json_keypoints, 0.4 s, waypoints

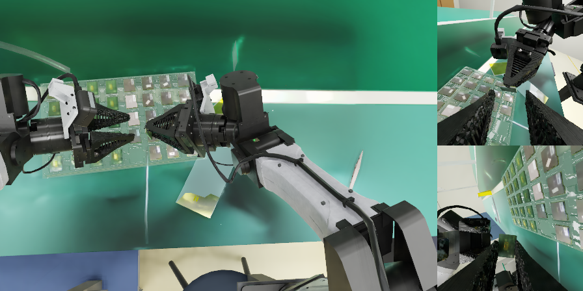R 326 33 104, 16 90 -41, -23 -37 -90, 24. L 320 84 129, 20 -95 -24, -93 -26 27, 43. Camera 131 -2 712, 26 -13 -96, -4 -99 12
{"right": {"points": [307.4, -74.7, 153.5, 331.6, 41.1, 123.5, 321.3, 24.6, 84.1]}, "left": {"points": [296.8, 197.5, 158.6, 291.2, 75.4, 137.8, 349.2, 91.7, 121.0]}}

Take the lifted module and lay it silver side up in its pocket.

{"right": {"points": [319.5, -96.9, 153.9, 338.9, 22.2, 165.3, 331.8, 21.7, 132.1]}, "left": {"points": [302.2, 183.9, 168.7, 297.3, 60.1, 161.0, 358.1, 74.8, 148.9]}}
